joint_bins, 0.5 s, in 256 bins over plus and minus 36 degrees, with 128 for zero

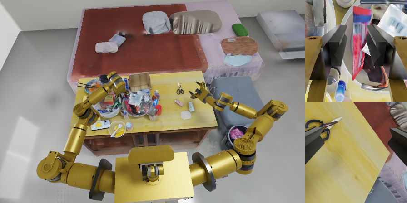R joints -32 23 29 -116 30 61 16, 646 -378 173, 83 17 -53, 51 -62 60, 78. L joints -1 88 -15 -45 -69 94 -71, 608 185 162, 24 -3 -97, 25 -97 9, 25. Camera -166 1 1322, 52 -3 -85, -8 -100 -1

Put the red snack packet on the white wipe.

128 128 128 128 128 128 128 223 142 132 135 145 133 107 137 73
